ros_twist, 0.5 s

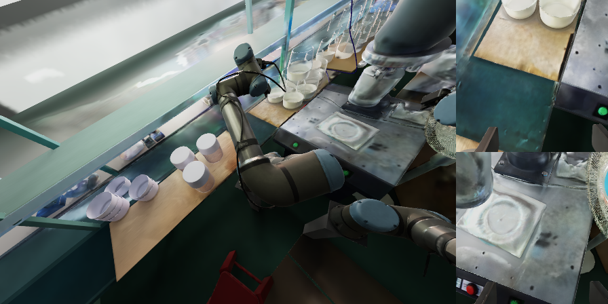R 375 -346 427, 51 -1 -86, -3 -100 0, 88. L 379 332 423, 50 0 -87, -1 -100 0, 88. Camera -291 50 877, 41 45 -79, 48 -85 -24

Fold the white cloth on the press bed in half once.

right_twist: {linear: {x: 0.035, y: 0.023, z: -0.106}, angular: {x: 0.24, y: 0.13, z: -0.55}}
right_gripper: {position: 0.078}
left_twist: {linear: {x: 0.072, y: -0.113, z: -0.100}, angular: {x: -0.11, y: 0.20, z: 0.29}}
left_gripper: {position: 0.078}
